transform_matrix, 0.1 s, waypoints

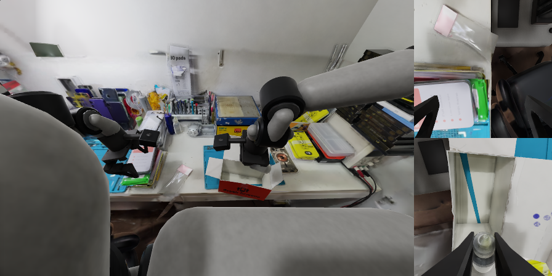R 323 -64 181, 17 0 -99, 98 -13 17, 20. L 313 272 183, -1 -24 -97, -100 0 1, 89. Base. Camera 65 62 549, 70 0 -72, 1 -100 0
right matrix: 0.125 0.978 0.167 0.323 0.992 -0.127 -0.002 -0.064 0.019 0.166 -0.986 0.181; gripper: 0.020
left matrix: 0.002 -1.000 -0.006 0.313 -0.970 0.000 -0.244 0.272 0.244 0.007 -0.970 0.183; gripper: 0.089
base: 0.000 0.000 0.000

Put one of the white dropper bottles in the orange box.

right matrix: 0.114 0.982 0.151 0.325 0.993 -0.117 0.012 -0.066 0.030 0.149 -0.988 0.143; gripper: 0.014
left matrix: -0.005 -1.000 -0.006 0.313 -0.970 0.006 -0.244 0.272 0.244 0.005 -0.970 0.183
base: 0.000 0.000 -0.001
